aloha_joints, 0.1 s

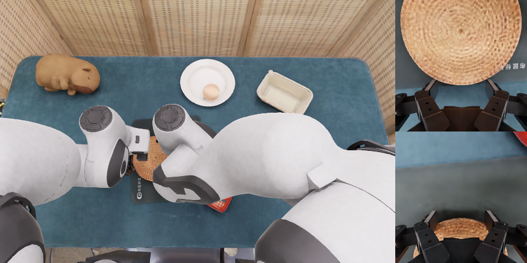R joints 17 23 19 -135 -19 155 94, 392 62 33, -1 -1 -100, -100 -6 1, 70. L joints -18 9 12 -158 -8 168 42, 382 221 35, 0 0 -100, -100 -7 0, 70. Camera 172 -10 876, 35 2 -94, 7 -100 0
[-0.316, 0.161, 0.205, -2.766, -0.134, 2.925, 0.734, 0.82, 0.297, 0.406, 0.336, -2.360, -0.329, 2.713, 1.633, 0.82]

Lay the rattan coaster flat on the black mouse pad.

[-0.364, 0.190, 0.174, -2.741, -0.140, 2.927, 0.663, 0.82, 0.256, 0.385, 0.330, -2.410, -0.323, 2.754, 1.587, 0.82]
